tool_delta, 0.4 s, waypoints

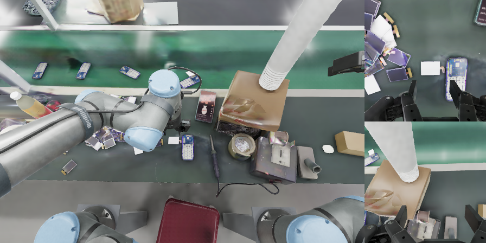R 400 340 297, 2 89 46, 100 -1 -3, 87. L -44 652 270, 0 100 0, 100 0 -2, 52. Camera 750, -1 90 44, 100 1 0

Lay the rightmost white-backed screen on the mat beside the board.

L500500495500500500499
